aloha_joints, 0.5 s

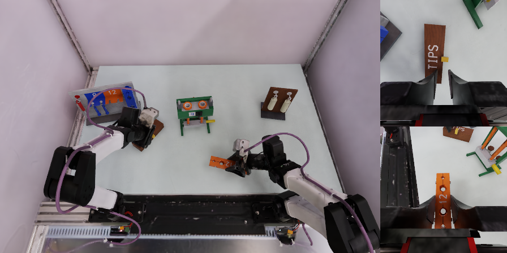R joints 20 56 12 6 -50 -32, 173 -120 78, 22 89 -40, 97 -23 1, 38. L joints -12 82 39 -13 10 16, 296 219 49, 49 -29 -82, -52 -85 -1, 28. Camera -179 16 960, 51 2 -86, 1 -100 -1
[-0.215, 1.438, 0.673, -0.231, 0.176, 0.280, 0.34, 0.345, 0.972, 0.202, 0.097, -0.873, -0.554, 0.45]

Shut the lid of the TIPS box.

[-0.215, 1.457, 0.684, -0.237, 0.177, 0.276, 0.34, 0.364, 1.001, 0.259, 0.071, -0.873, -0.555, 0.00]
